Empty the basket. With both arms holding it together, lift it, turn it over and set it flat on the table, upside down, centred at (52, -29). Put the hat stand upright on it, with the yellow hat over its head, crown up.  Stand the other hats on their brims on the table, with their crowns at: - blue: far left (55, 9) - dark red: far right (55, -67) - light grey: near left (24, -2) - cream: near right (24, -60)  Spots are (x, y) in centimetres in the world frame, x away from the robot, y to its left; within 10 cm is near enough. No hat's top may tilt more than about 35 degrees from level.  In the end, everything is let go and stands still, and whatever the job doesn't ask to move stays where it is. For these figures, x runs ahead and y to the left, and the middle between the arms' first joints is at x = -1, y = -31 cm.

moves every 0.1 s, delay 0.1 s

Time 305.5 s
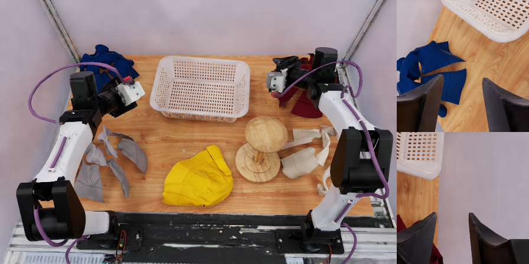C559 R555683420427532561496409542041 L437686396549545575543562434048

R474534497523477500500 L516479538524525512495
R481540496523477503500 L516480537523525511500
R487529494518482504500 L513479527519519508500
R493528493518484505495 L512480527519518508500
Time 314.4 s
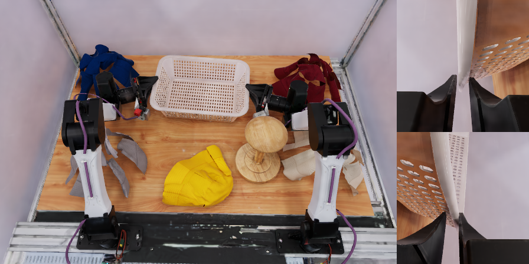C559 R538712421407507536494400505017 L456711430594506532495600497016

R501496501502500500484 L497499501502499501485
R501497500502500500488 L498499501502500501490
L500501500
R499502499
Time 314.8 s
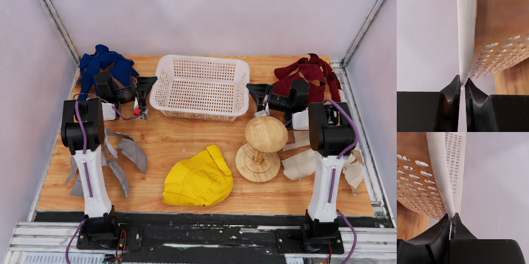C559 R539711421407507536494400502006 L456710430594506533495600498005

R499502499
R499502499
hold
hold
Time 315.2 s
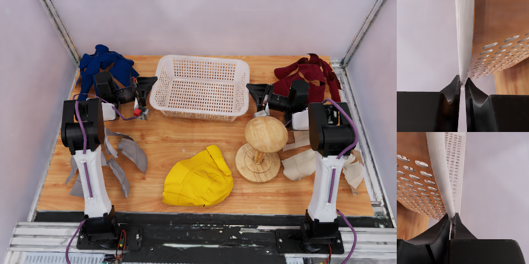C559 R539711421407507536494400502006 L456710430594506533494600499005

hold
hold
hold
hold
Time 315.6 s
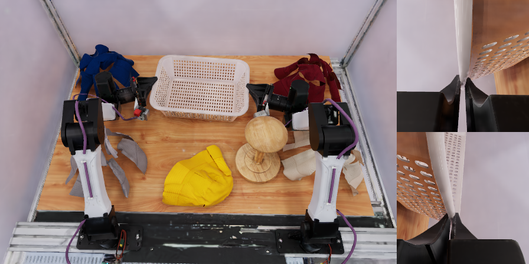C559 R539711421407507536494400502006 L456710430594506533494600499005

hold
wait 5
R499489500498500501496 L500487500499500499496
R500477499 L499475500498500499496
R500467499495500502496 L499465500496500498496
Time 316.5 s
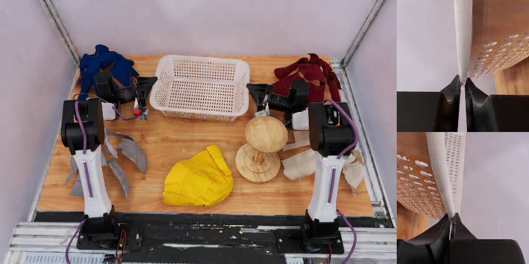C559 R539711421407506536494400503006 L456710430594506533494600499005

R500458499494500502496 L499457500494499497496
R500454500494500503496 L499454501494499496496
R500452501495500503496 L499453502495499496496
R500452502494500504496 L499454502493499496496
